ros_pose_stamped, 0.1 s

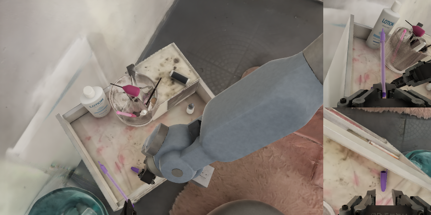R 447 61 72, 17 23 -96, -46 88 13, 26. L 396 139 139, 73 -41 -55, -16 -88 45, 7. Camera 366 63 876, 22 -17 -96, -61 -79 0
right_pose: {position: {x: 0.4468, y: 0.0612, z: 0.0716}, orientation: {x: -0.228, y: 0.963, z: 0.095, w: 0.109}}
right_gripper: {position: 0.0263}
left_pose: {position: {x: 0.3958, y: 0.1389, z: 0.1392}, orientation: {x: 0.881, y: 0.022, z: 0.406, w: 0.242}}
left_gripper: {position: 0.0073}

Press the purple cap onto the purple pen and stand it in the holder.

right_pose: {position: {x: 0.4456, y: 0.0614, z: 0.0710}, orientation: {x: -0.226, y: 0.963, z: 0.096, w: 0.108}}
right_gripper: {position: 0.0257}
left_pose: {position: {x: 0.3881, y: 0.1396, z: 0.1425}, orientation: {x: 0.877, y: 0.023, z: 0.407, w: 0.254}}
left_gripper: {position: 0.0000}
